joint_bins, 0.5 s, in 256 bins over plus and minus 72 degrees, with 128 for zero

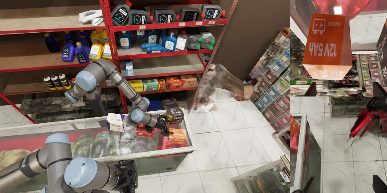R joints -72 -53 -112 -79 81 16, 367 -459 412, 46 -2 -89, -2 -100 1, 88. L joints -126 -131 -94 5 114 162, 644 -102 135, 81 -9 -58, 11 99 0, 88. Camera 395 -570 1141, 7 61 -79, 99 -12 0

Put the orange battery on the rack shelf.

128 128 128 128 128 128 255 129 128 128 129 126 128 255
